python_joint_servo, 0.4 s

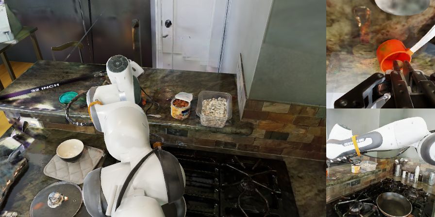R joints 26 48 -7 -58 -1 144 11, 855 328 225, 60 15 -79, -21 98 2, 12. Camera -46 -3 882, 78 14 -61, 18 -98 0
arm.servo_j([0.453, 0.841, -0.121, -1.013, -0.021, 2.517, 0.196])
arm.gripper.move(0.012)

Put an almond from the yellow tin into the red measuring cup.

arm.servo_j([0.477, 0.844, -0.152, -0.985, -0.058, 2.507, 0.246])
arm.gripper.move(0.000)
